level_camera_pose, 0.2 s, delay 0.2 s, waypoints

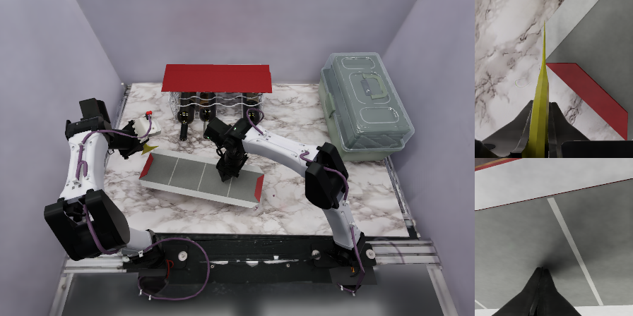R -40 770 354, -12 99 5, 85 13 -51, 0. L -320 689 431, 39 79 47, 48 27 -84, 7. Camera 852, 0 87 49, 100 0 0
R490693339488599505585513449000 L420672358539579547548527416007

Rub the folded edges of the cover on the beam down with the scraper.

R492696338493600505586509449000 L420674358531584545548527416000
